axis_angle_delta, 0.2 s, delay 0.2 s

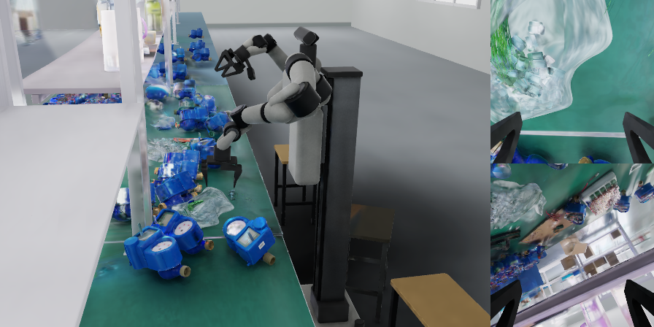R 278 -264 428, 78 0 -62, 34 84 43, 89. L 311 179 127, 6 -1 -100, -100 5 -6, 89. Camera 403 1860 814, -10 -93 -34, -99 10 0

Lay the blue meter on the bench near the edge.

left position: 2.2 -2.4 0.5; rotation: -0.22 -0.71 -0.67 17.9
